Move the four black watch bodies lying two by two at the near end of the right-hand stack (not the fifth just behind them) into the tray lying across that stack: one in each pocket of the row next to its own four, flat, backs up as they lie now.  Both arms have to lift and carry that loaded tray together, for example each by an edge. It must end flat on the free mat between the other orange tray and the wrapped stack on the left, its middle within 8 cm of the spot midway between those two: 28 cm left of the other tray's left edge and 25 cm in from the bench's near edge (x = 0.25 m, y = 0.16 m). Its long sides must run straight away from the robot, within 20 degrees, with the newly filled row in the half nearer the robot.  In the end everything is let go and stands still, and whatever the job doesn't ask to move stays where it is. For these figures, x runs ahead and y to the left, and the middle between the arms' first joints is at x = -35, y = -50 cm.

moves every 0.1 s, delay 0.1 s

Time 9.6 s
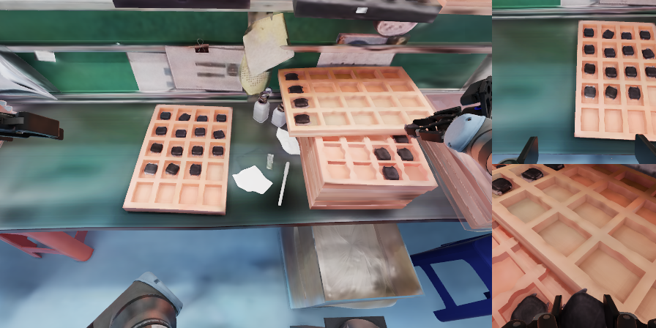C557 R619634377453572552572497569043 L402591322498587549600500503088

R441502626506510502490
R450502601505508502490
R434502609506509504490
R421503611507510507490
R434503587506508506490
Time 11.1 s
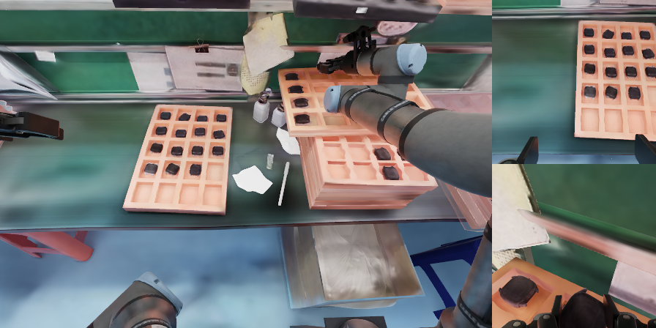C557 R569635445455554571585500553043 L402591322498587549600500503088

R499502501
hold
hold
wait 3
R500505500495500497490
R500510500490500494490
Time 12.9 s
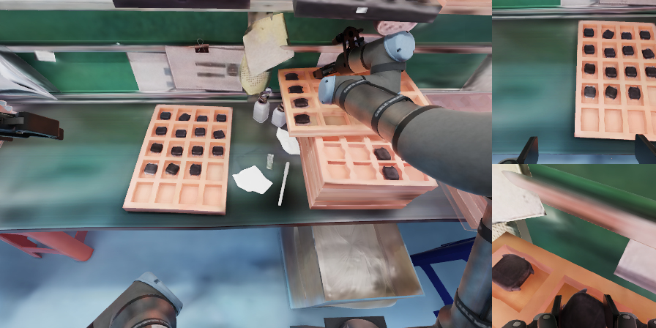C557 R568645446462570560585500553042 L402591322498587549600500503088

R500505499
R500503499
hold
R500501499500500500489
R500500500500500500489
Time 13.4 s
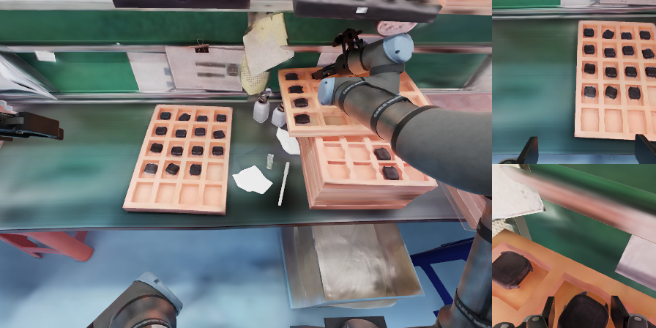C557 R568646446462570560585500553056 L402591322498587549600500503088

R500500500500500500489
R499497500
R499494500
R499489500
R500484500
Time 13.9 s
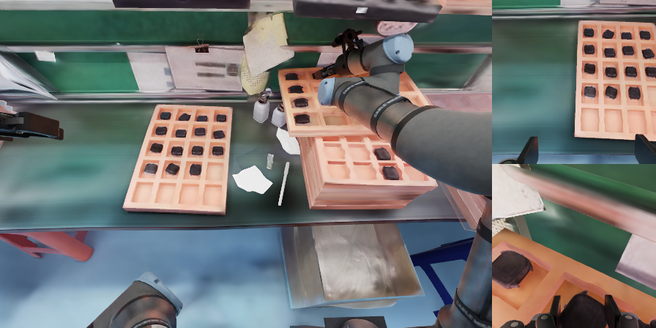C557 R568646445462570560585501553045 L402591322498587549600500503088

R500479500506500503500
R500477500510500506500
R500476500515500509500
R501476499517500511500
R501481499514500509500
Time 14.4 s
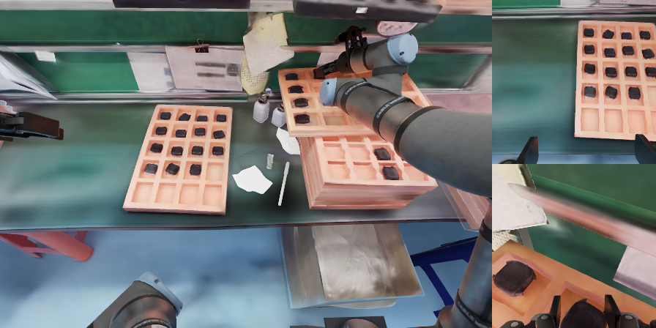C557 R568640446458563566585500553045 L402591322498587549600500503088

R501487499510500506500
R501494499506500504500
R501497499503500502500
hold
hold
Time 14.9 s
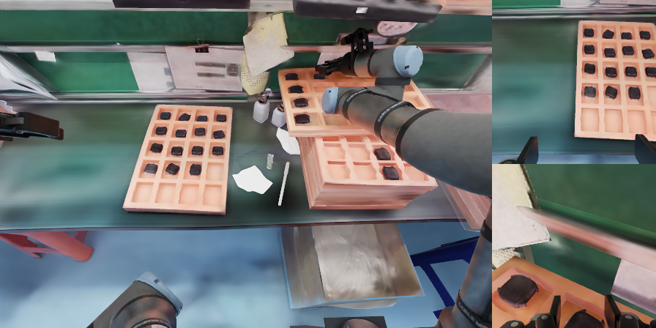C557 R568637445455554571585500553045 L402591322498587549600500503088

hold
R506499495499499499500
R522497479498498497500
R545494454496496493500
R569490423494493490500
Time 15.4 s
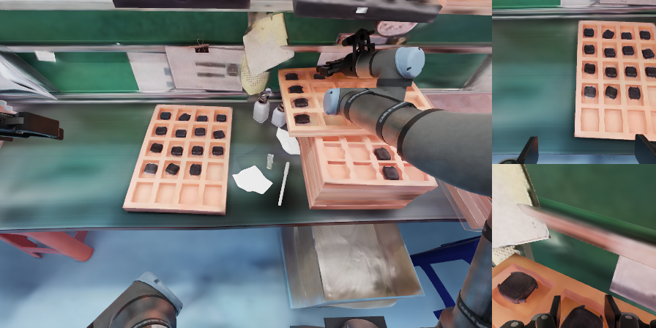C557 R571637442455555570584500554045 L402591322498587549600500503088

R587489389492491489500
R572491404493492491500
R575492379492490491500
R552495408494493494500
R556497381493491495500
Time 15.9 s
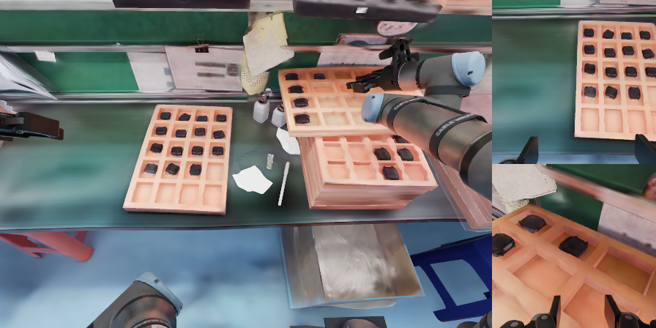C557 R594635413455565562579496561045 L402591322498587549600500503088

R540498408495493496500
R541501379494491497500
R537504358495490498500
R528504382496492499500
R521507372497491501500
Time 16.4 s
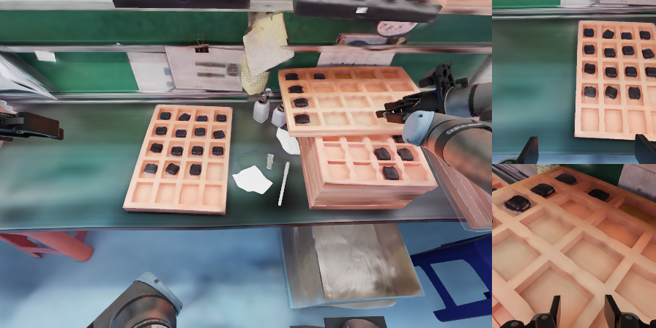C557 R607635377453570554573497568045 L402591322498587549600500503088

R512509375498492502500
R506510382498492503500
R501509404499494502500
R499506435499496502500
R498504461
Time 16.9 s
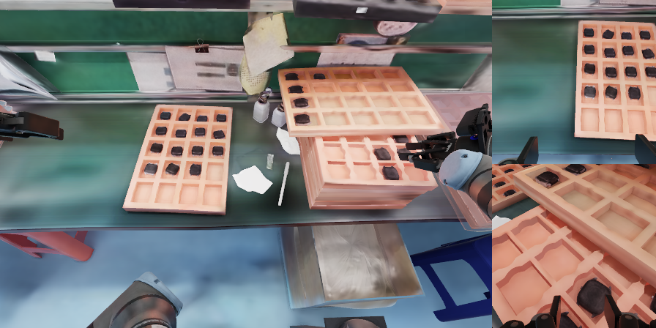C557 R610638344447570548567500574045 L402591322498587549600500503088

R498502480
R499501490
R499500495
R500500498
R500499499
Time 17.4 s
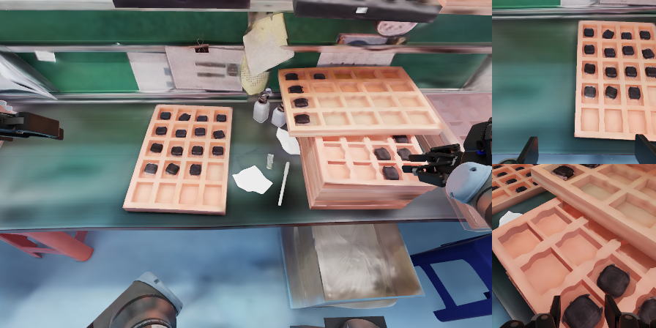C557 R609638339446570548567500574045 L402591322498587549600500503088

hold
hold
hold
hold
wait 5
R498506502
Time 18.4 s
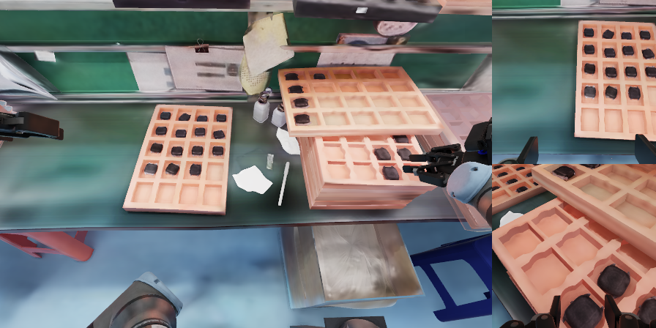C557 R609638339446570548567500574045 L402591322498587549600500503087

R496512504
R495517506
R493521507
R493522508
R493523508
R493523508
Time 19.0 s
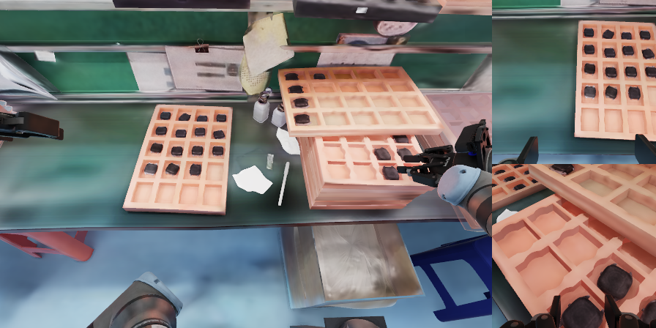C557 R608643341447570548567500574045 L402591322498587549600500503087

R494519506
R495518505
R495517504
R496517503
R497517502
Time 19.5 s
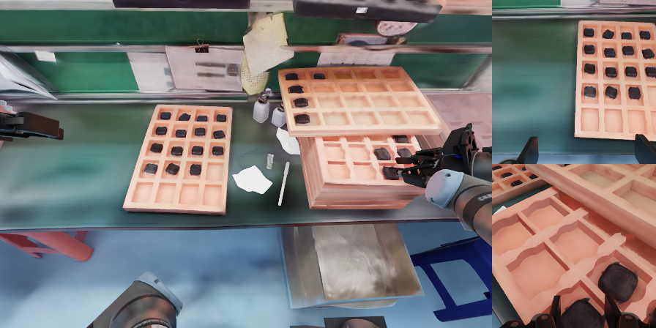C557 R606648343447570548567500574045 L402591322498587549600500503087

R498516501
R498514500
R498513499
R498512498
R497509496
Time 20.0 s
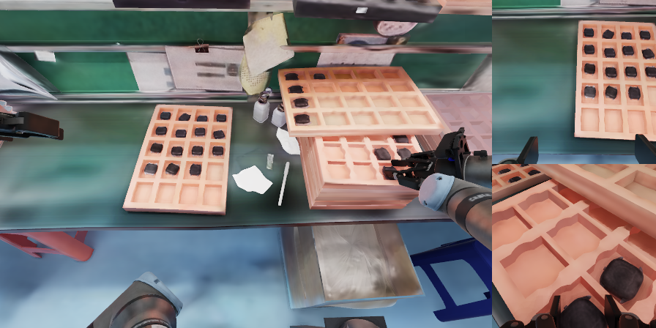C557 R606652344447570548567500574045 L402591322498587549600500503087

R495506494
R495504493
R495502493
R498502496
R501501500
